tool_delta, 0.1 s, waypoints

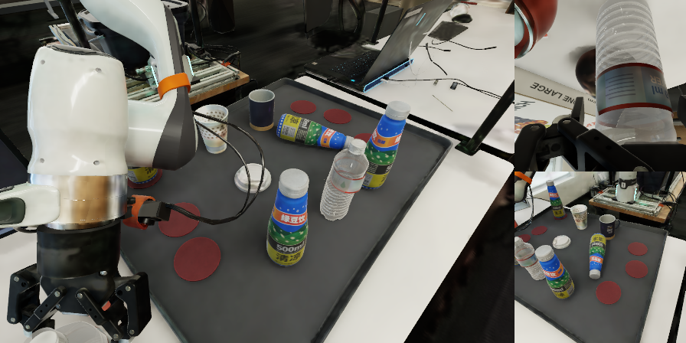R -207 354 48, -6 75 -66, 100 0 -9, 88. Camera 477, -1 71 71, 100 1 0

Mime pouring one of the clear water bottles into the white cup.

R502502505499500499501
